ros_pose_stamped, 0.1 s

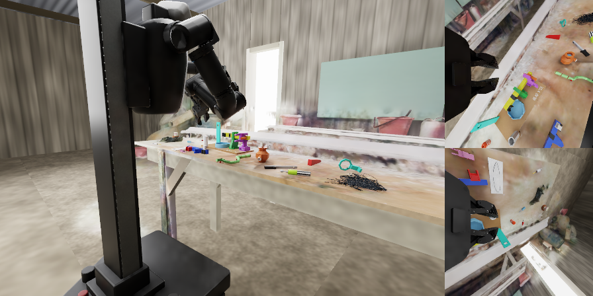R 426 132 164, 64 49 -60, 77 -39 50, 28. L 549 -60 247, 33 -32 -89, -29 86 -42, 26. Camera -577 -840 258, 76 62 -18, 63 -77 0
right_pose: {position: {x: 0.4265, y: 0.1320, z: 0.1641}, orientation: {x: 0.703, y: 0.551, z: 0.450, w: 0.006}}
right_gripper: {position: 0.0278}
left_pose: {position: {x: 0.5493, y: -0.0603, z: 0.2470}, orientation: {x: -0.183, y: 0.954, z: -0.196, w: 0.137}}
left_gripper: {position: 0.0259}

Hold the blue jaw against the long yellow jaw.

right_pose: {position: {x: 0.3825, y: 0.1186, z: 0.0915}, orientation: {x: 0.714, y: 0.614, z: 0.327, w: -0.076}}
right_gripper: {position: 0.0276}
left_pose: {position: {x: 0.5492, y: -0.0603, z: 0.2469}, orientation: {x: -0.183, y: 0.954, z: -0.196, w: 0.137}}
left_gripper: {position: 0.0264}
